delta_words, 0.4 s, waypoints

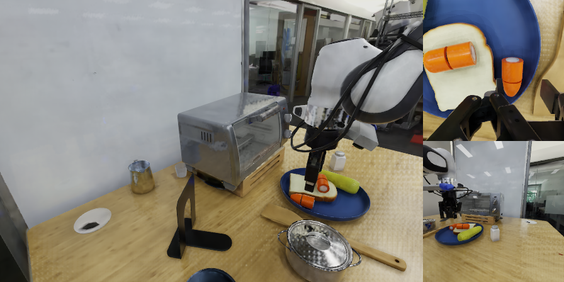R 261 336 458, 0 100 0, -55 0 -84, 48. Camera 422, -1 41 91, 100 3 0

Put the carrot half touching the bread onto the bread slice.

R left 2 down 50 away 4 ccw 2 tipright 1 open 1
